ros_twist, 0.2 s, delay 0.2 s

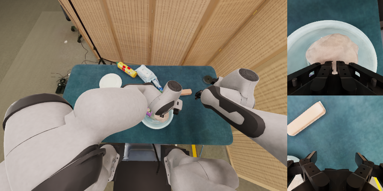R 378 -394 184, -1 0 -100, -45 -89 0, 84. L 308 -130 104, -16 3 -99, -95 25 17, 6. Camera 142 -12 846, 37 3 -93, 5 -100 -1

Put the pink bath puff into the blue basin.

right_twist: {linear: {x: 0.000, y: 0.000, z: 0.000}, angular: {x: 0.00, y: 0.00, z: 0.00}}
right_gripper: {position: 0.085}
left_twist: {linear: {x: 0.000, y: 0.000, z: 0.000}, angular: {x: 0.00, y: 0.00, z: 0.00}}
left_gripper: {position: 0.005}
